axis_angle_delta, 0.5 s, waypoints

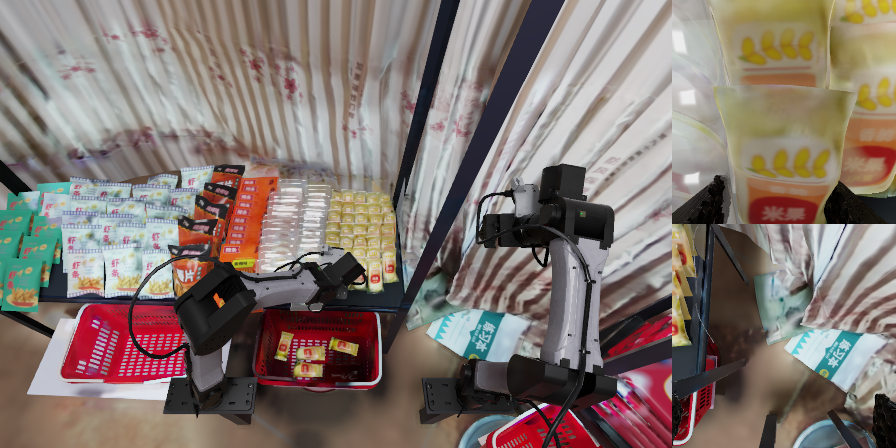R 272 -349 752, 46 1 -89, 1 -100 -1, 94. L 287 27 482, 52 -6 -85, -13 -99 -1, 48. Camera -154 32 1415, 56 -2 -83, 0 -100 2

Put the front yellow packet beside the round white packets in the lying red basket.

left position: 0.1 -0.3 -0.5; rotation: -0.02 0.31 -0.95 1.9; gripper: 3.7
